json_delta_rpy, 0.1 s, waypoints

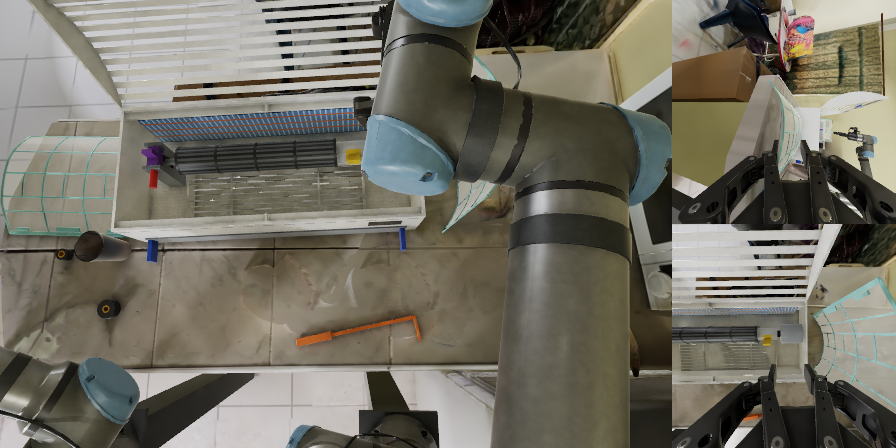R 568 -289 303, 12 0 -99, 4 -100 0, 45. L 582 639 74, 28 -91 -31, 9 -30 95, 36. Camera 295 -217 852, 21 4 -98, 0 -100 -5

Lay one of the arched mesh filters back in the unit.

{"right": {"position": {"x": -4.2, "y": -118.7, "z": 51.3}, "rotation": {"roll": 0.2, "pitch": -5.6, "yaw": 0.0}, "grip": 0.52}, "left": {"position": {"x": 0.0, "y": -0.5, "z": 0.2}, "rotation": {"roll": 0.2, "pitch": -0.1, "yaw": 0.0}}}
